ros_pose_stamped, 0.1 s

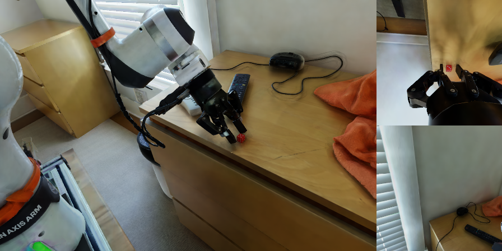R 445 -51 16, 12 -61 -78, 98 19 0, 40. Camera 121 -394 435, 39 68 -62, 78 -60 -17
pose: {position: {x: 0.4451, y: -0.0512, z: 0.0161}, orientation: {x: 0.601, y: 0.729, z: -0.210, w: 0.253}}
gripper: {position: 0.0402}

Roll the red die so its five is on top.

pose: {position: {x: 0.4428, y: -0.0457, z: 0.0361}, orientation: {x: 0.601, y: 0.729, z: -0.210, w: 0.253}}
gripper: {position: 0.0488}
